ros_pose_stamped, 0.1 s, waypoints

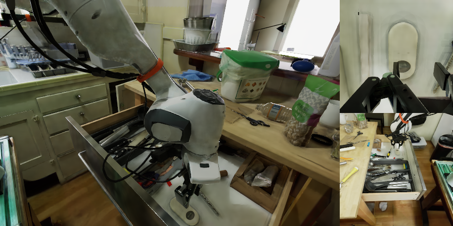R 477 -437 -135, 2 0 -100, 100 7 2, 53. Camera 186 -619 335, 62 63 -47, 74 -67 6
pose: {position: {x: 0.4771, y: -0.4374, z: -0.1346}, orientation: {x: 0.681, y: 0.732, z: 0.006, w: 0.006}}
gripper: {position: 0.0532}

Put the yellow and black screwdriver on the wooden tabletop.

pose: {position: {x: 0.4707, y: -0.4315, z: -0.1281}, orientation: {x: 0.680, y: 0.733, z: 0.000, w: -0.003}}
gripper: {position: 0.0540}
